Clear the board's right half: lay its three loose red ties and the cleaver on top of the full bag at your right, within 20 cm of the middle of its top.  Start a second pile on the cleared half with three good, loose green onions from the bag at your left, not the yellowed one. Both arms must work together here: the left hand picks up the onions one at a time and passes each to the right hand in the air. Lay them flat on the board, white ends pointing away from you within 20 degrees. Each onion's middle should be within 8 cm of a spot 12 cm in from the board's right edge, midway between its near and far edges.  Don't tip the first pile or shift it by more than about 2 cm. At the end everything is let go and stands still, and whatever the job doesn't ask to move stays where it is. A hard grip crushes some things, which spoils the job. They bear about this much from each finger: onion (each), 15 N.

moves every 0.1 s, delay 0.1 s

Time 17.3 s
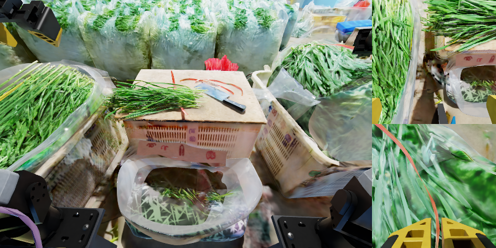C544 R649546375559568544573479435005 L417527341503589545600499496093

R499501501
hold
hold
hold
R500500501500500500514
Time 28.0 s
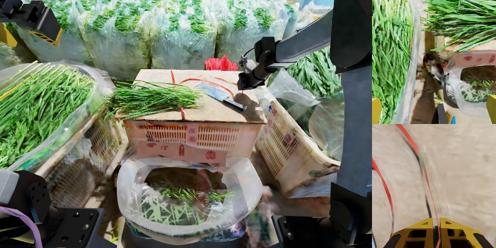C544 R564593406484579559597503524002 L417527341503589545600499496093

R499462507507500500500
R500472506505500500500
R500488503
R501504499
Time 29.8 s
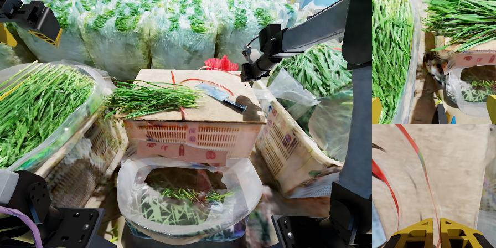C544 R569583405489578562598499519002 L417527341503589545600499496093

R556448482504517496500
R549455481504515496500
R534471483501511497500
R534477481500512498500
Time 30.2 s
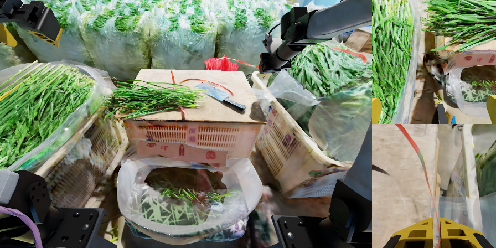C544 R584570402502575566600494504002 L417527341503589545600499496093

R538476480500513498500
R544469478501514497500
R538468482502512497500
R537467482502512497500
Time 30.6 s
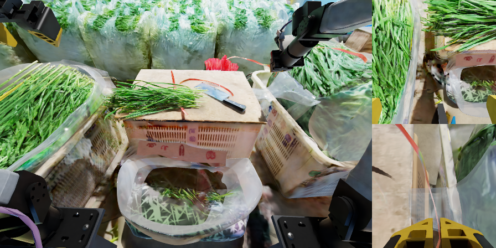C544 R594566398511576564599491494002 L417527341503589545600499496093

R538468481502513497500
R543465480502514497500
R537464484503512497500
R538460484505512496500
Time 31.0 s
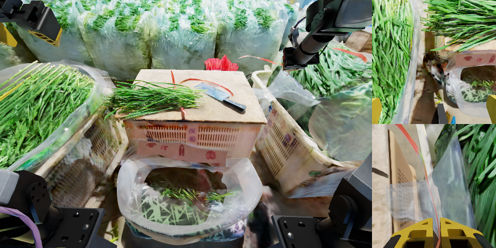C544 R604564393520577560598488484002 L417527341503589545600499496093

R539456485506513496500
R544453483506514496500
R538456486506512496500
R538457484505512496500
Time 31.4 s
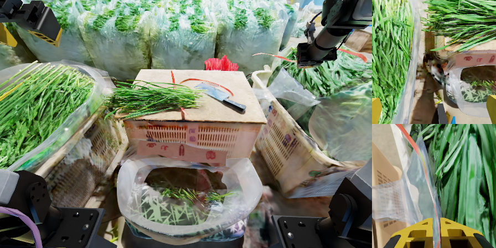C544 R614558390528576558595485473002 L417527341503589545600499496093

R538458482505512496500
R543456480505514495500
R536459482505512496500
R536458482505512495500
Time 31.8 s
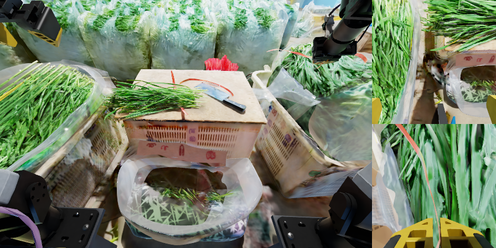C544 R625554386536575555592482464002 L417527341503589545600499496093

R536458481505512495500
R538457480505513495500
R534462482505512496500
R530471483504511496500
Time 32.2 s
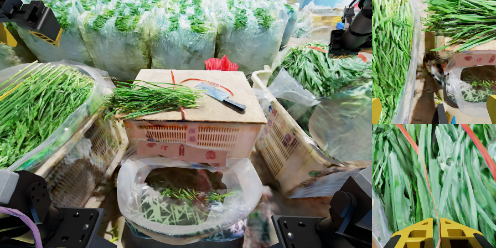C544 R634547383544573552587480455002 L417527341503589545600499496093

R525481485503509497500
R523485485503509497500
R519485488504508497500
R514489491504506498500
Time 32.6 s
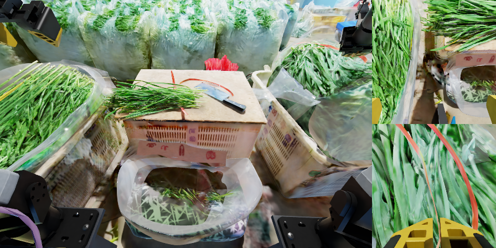C544 R639546380548572549584478450002 L417527341503589545600499496093

R511493493504504498500
R510496493504504498500
R510496494504504498500
R511492496506503497500
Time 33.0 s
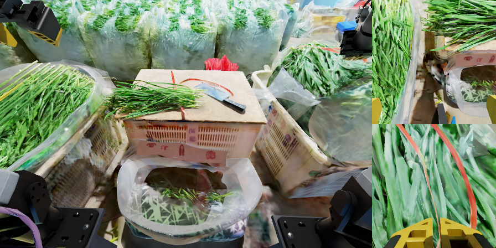C544 R639550379548574547584478450002 L417527341503589545600499496093

R511490497507503497500
R511488497506503497500
R511486496506503497500
R510485496505503497500
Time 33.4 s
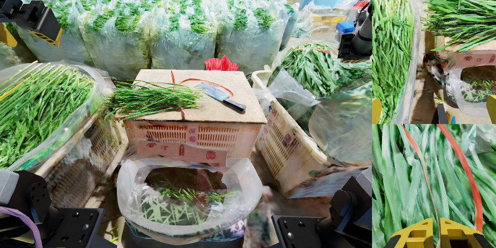C544 R640551379548573548583478450002 L417527341503589545600499496093

R510485496505503497500
R510485496505503497500
R510485496505503497500
R508486496505503498500
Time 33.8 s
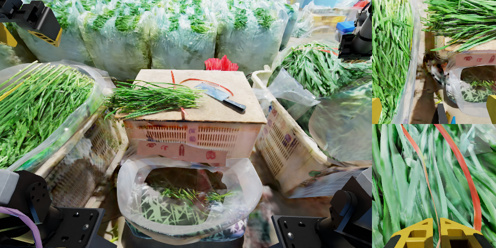C544 R641551379549573548583478449002 L417527341503589545600499496093

R505487497504502498500
R502489499503501498500
R500494501
hold
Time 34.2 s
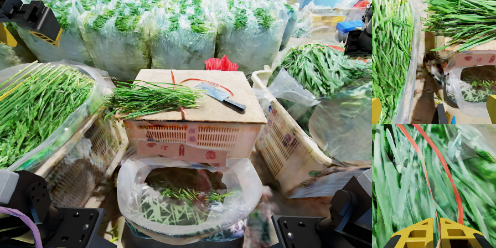C544 R642547378552569550581478446002 L417527341503589545600499496093

R499502501
R499503501
R499503501
R499503500
R499502500
R499502500
R499502501
R499502501
hold
R499501501500500501517
R499501501500500501517
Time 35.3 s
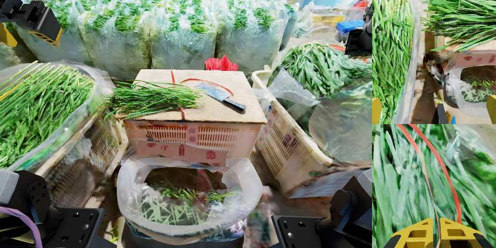C544 R643547378552569550581478446008 L417527341503589545600499496093

R499501501500500501511
hold
hold
hold
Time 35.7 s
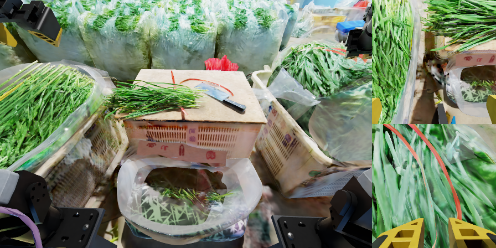C544 R643547378552569550581478446018 L417527341503589545600499496093

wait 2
R495490502
R490479504
R478481509500493501506
R465491514499486502506
R456512514496482504500
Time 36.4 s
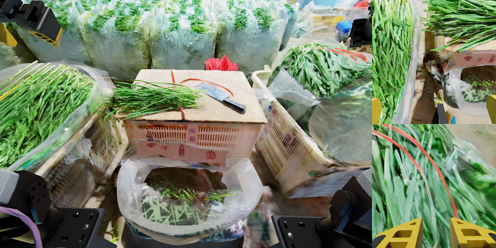C544 R639541381551567554583479447023 L417527341503589545600499496093

R452518514496479504500
R457520511496480504500
R457517513498479504500
R457510517502478503500
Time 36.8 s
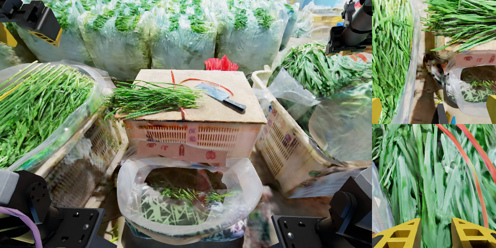C544 R627548384538573557591482463023 L417527341503589545600499496093

R458508517503479502500
R456509518503479502500
R455507520504479502500
R455508521505479502500
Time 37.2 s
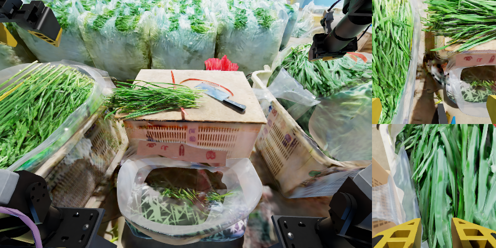C544 R615553389526574562596484479023 L417527341503589545600499496093

R453512521504479503500
R453516520503479503500
R453519521502479503500
R465519516501484502500
